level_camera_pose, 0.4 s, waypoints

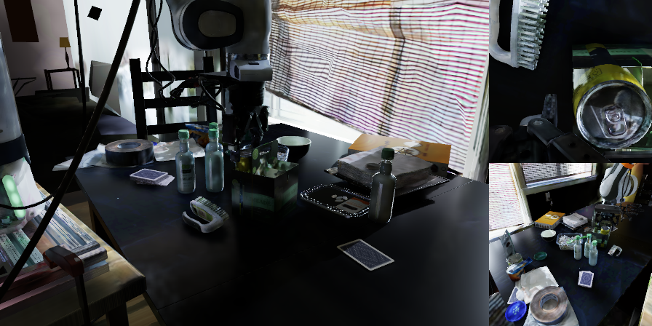R 4 250 766, -1 100 -1, 55 1 84, 79. Camera 391, 0 33 94, 100 0 0
R501563441499600499555501584079

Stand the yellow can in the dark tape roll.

R502564441499600499555501584080
